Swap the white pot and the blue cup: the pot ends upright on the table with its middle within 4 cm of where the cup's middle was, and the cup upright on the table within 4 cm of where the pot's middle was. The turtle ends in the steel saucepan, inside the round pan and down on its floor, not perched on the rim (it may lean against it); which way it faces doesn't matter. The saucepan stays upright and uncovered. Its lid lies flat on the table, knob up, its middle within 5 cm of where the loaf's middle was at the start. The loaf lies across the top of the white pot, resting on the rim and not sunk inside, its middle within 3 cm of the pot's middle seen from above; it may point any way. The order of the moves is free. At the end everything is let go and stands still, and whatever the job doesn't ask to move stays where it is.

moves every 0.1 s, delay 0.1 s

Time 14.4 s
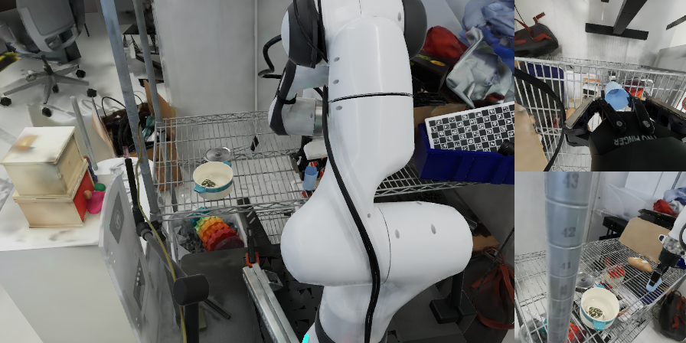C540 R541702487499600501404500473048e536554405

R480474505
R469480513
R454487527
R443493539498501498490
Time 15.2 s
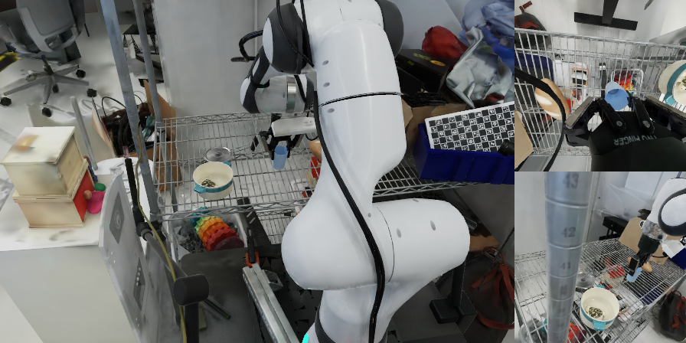C540 R516693503496600501403496474048e528559407

R473515535499500496490
R486520525499500496490
R497517514499500496490
R502512507499500496490
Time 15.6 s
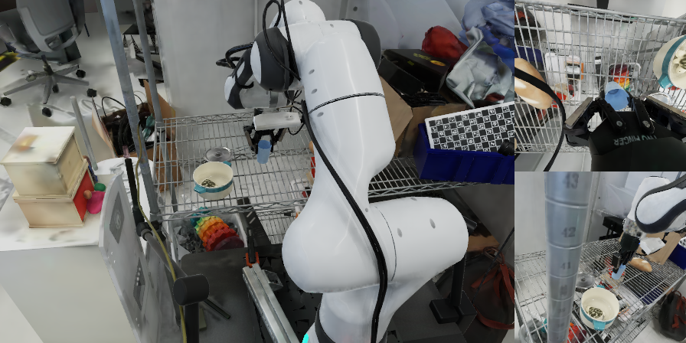C540 R505697513495600501403496475048e524569412

R503504504499500496490
R504499502499499496490
R504497501499499496490
R504497499498499496490
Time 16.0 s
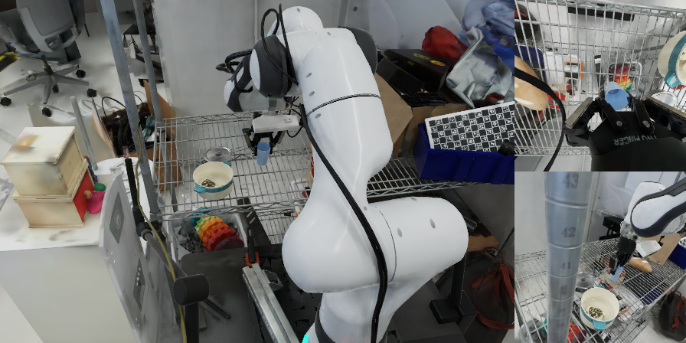C540 R505699514496600501403496475048e523572413

R504498499499500496490
R503500499499500497490
R502501499
hold
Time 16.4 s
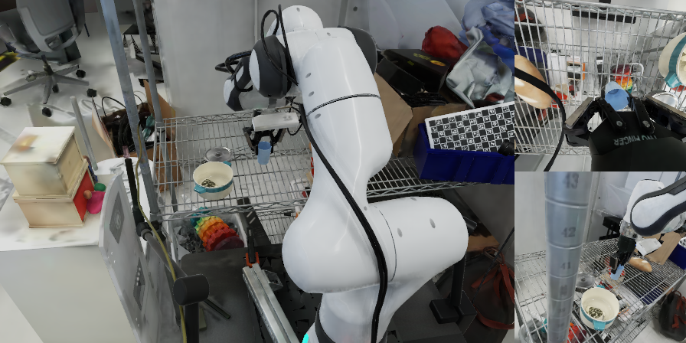C540 R506698514498600500403498475048e523572413

hold
hold
hold
hold
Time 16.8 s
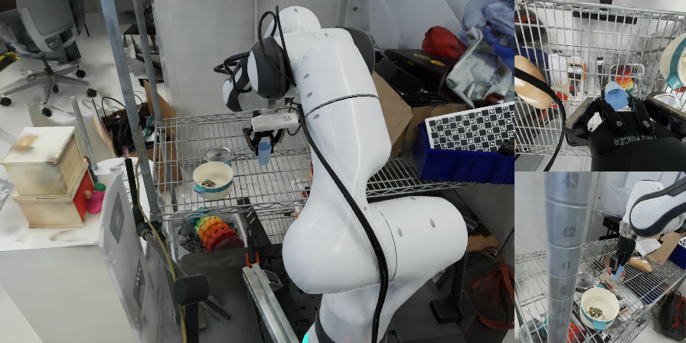C540 R506699514500600500403500475048e522573413

hold
R499504501
R499508502
R499512503
R499514504
R499511504
R499507504
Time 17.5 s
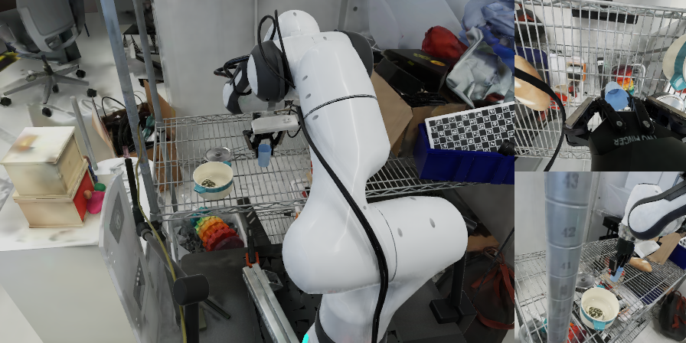C540 R506702514500600499403500474048e522574414

R499503503501500501529
R499501501501500501529
R500501500501500501529
R500501499501500501521
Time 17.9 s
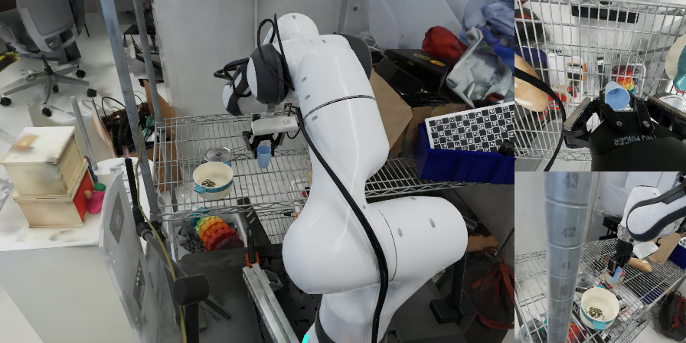C540 R506703515500600499403500474060e522576415

R500491496501500501512
R501482493
R499467493
R498453492
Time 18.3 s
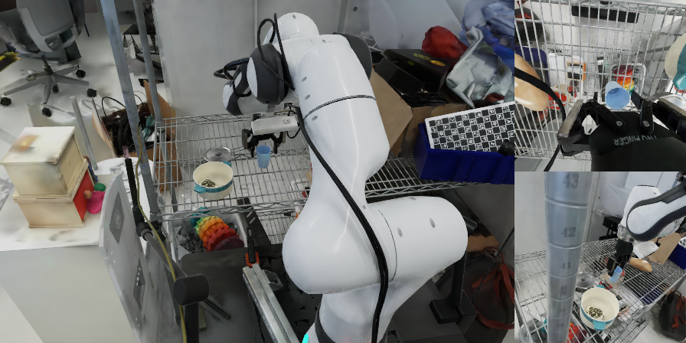C540 R506702515500600500403500474076e522575414

R485456491501500501460
R473464490500500501460
R451478491500499501461
R434490494501499501470
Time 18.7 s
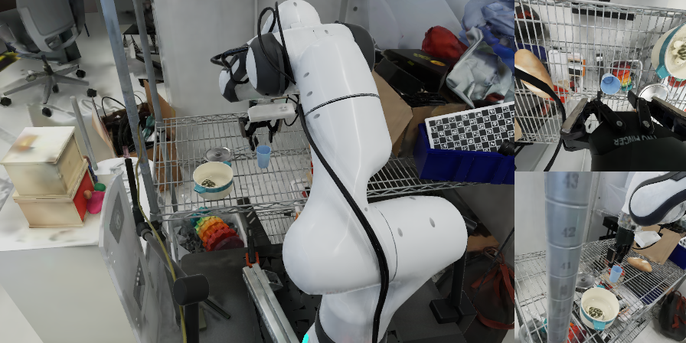C540 R501691517499600502403499475059e521570412

R424496499502499501480
R420499505502499501489
R432509508
R446518510502500501500
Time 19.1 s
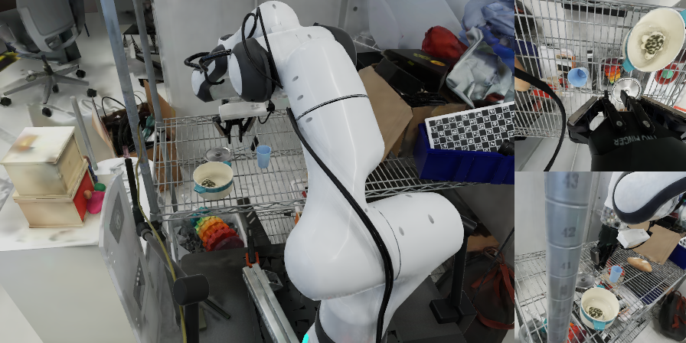C540 R479688516498600504404499473034e513572411

R468526510
R484530509
R494522507
R498512507
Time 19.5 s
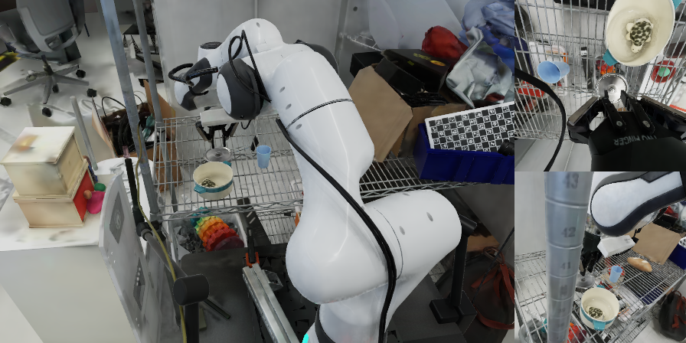C540 R468695517498600505404499473034e508581412

R498504506
R499499505
R500498503
R500499502
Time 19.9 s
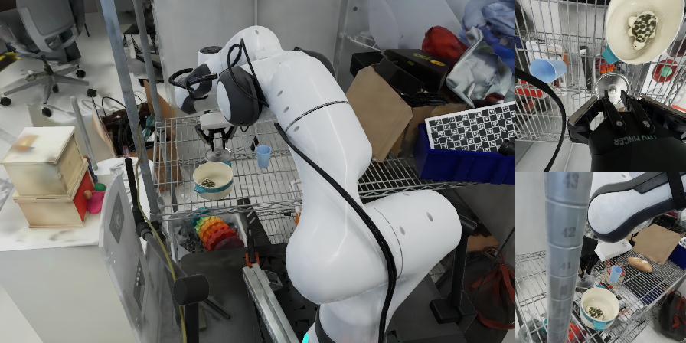C540 R468697519498600506404500473034e508584413

hold
hold
hold
hold
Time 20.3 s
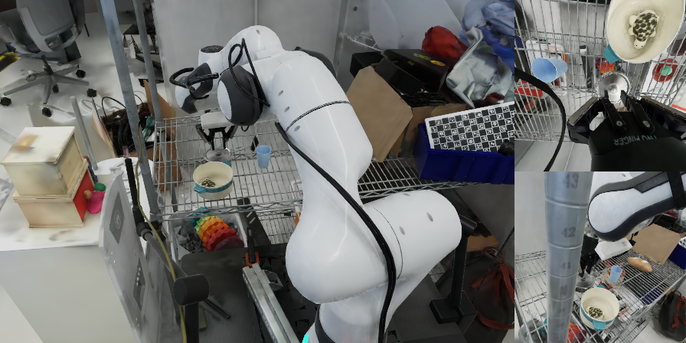C540 R468697519498600506404499474034e508584413

hold
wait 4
R499506502
R498512503
R498516503
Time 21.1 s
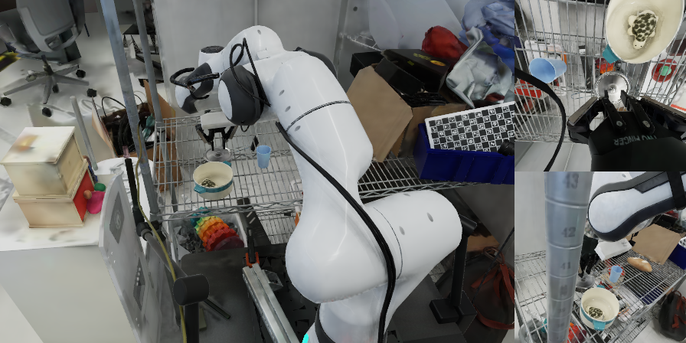C540 R468697519497600505404499474034e509584413

R498519504
R498517504
R498515504
R498509503
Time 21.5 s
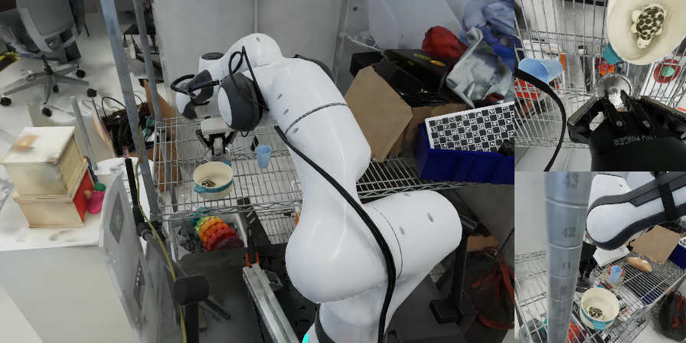C540 R467702519497600505404499473034e508588414

R499504503
R499504501
R500504500
R500504500501500500466
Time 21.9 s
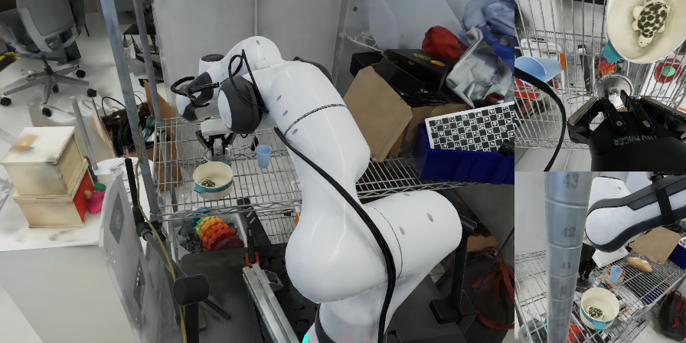C540 R467703519497600506404499473034e508589414

R500504500501500500466
R501505499501500500469
R502505497500500500479
R502500496499500500484
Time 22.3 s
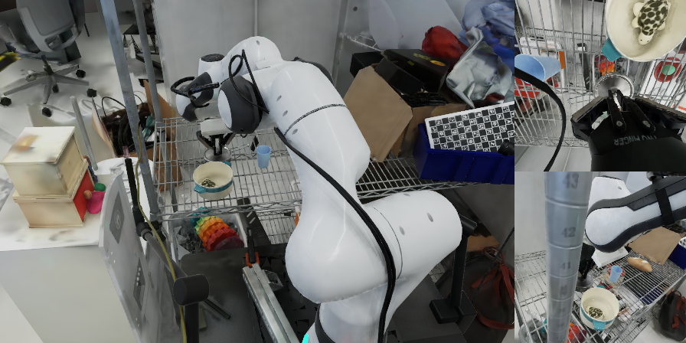C540 R467703520497600507404499473016e508589414

R502495496499500500484
R502490496499500500484
R502486496
R502475498
R502464501
R505451500
R508441497499501499490
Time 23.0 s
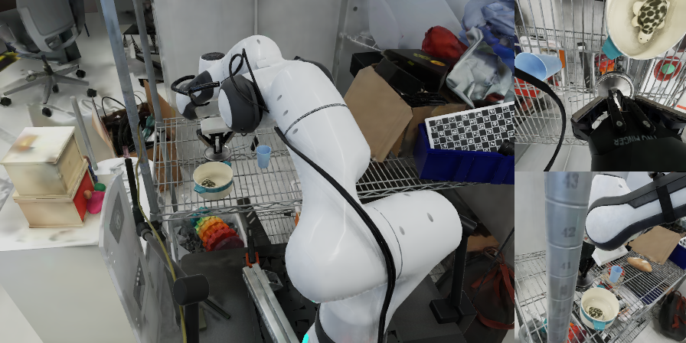C540 R467701521496600508404498474016e509588414

R524447492498502499490
R539458486497504499490
R563473479497506499490
R581482475497507499490
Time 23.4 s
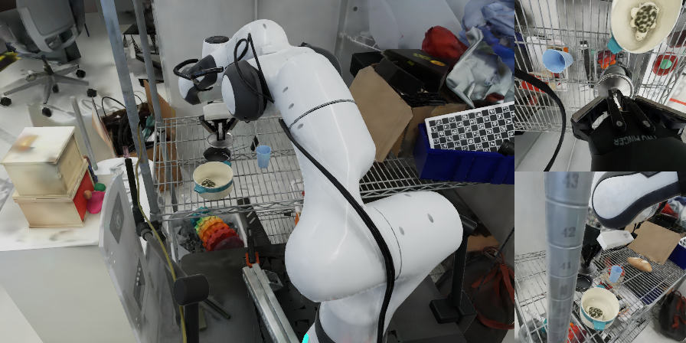C540 R472690524496600509403499476016e511581413

R592485474498507499490
R596485472498507500490
R596483471498507500490
R594482470498506501490
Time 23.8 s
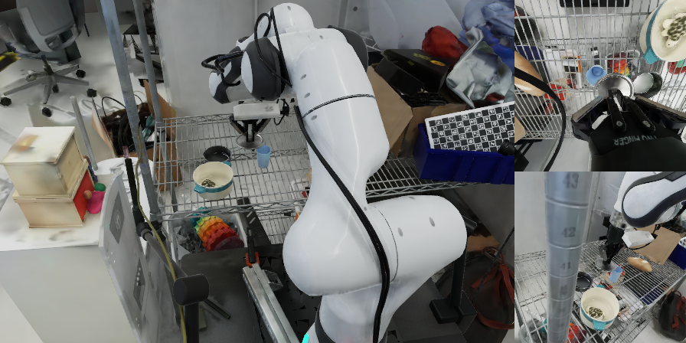C540 R498691521499600508401500486016e521572412

R591481470499506501490
R589481471499507502490
R588482472500507502490
R587482473500507502490
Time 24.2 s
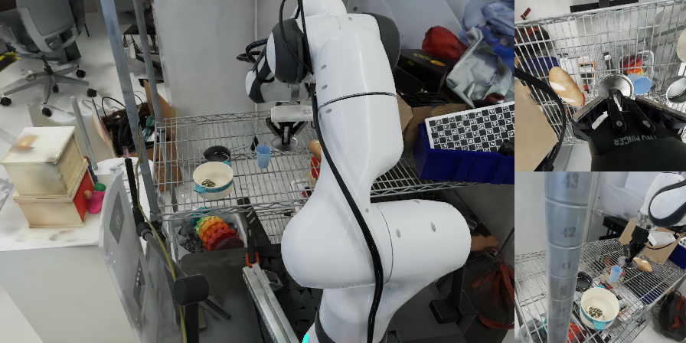C540 R527690517500600507400501494016e532564411

R587483475500507502490
R586483476500507502490
R586484477500507503490
R585484479501507503490
